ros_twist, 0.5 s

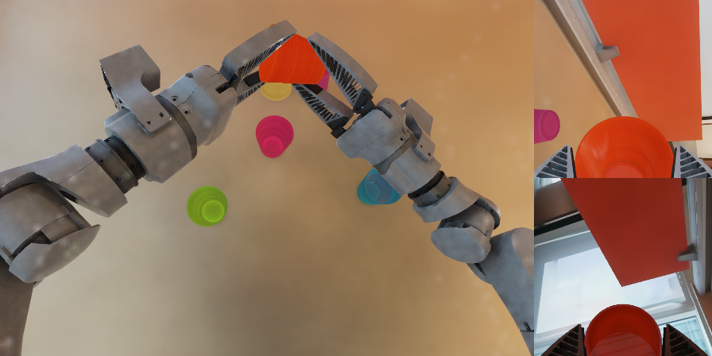R 559 -21 248, 72 68 13, -10 30 -95, 63. L 558 30 264, 68 -68 -28, 10 -30 95, 82. Camera 298 61 626, 23 -5 -97, -4 -100 4

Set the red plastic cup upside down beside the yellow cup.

right_twist: {linear: {x: 0.002, y: -0.001, z: 0.014}, angular: {x: -0.58, y: 0.00, z: 0.06}}
right_gripper: {position: 0.057}
left_twist: {linear: {x: -0.001, y: 0.002, z: -0.017}, angular: {x: -0.59, y: 0.00, z: 0.07}}
left_gripper: {position: 0.076}
